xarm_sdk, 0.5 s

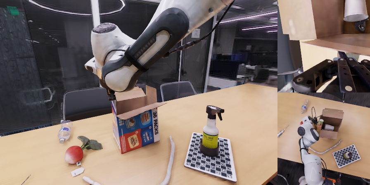R 686 318 292, 55 -13 -82, -83 5 -56, 0. Camera 70 440 512, 88 -38 -30, -40 -92 -2
arm.set_servo_cartesian([685.8, 318.0, 292.5, -145.8, -4.8, -96.6])
arm.set_gripper_position(2)

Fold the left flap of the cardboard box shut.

arm.set_servo_cartesian([694.8, 259.6, 254.4, -154.2, 3.2, -88.9])
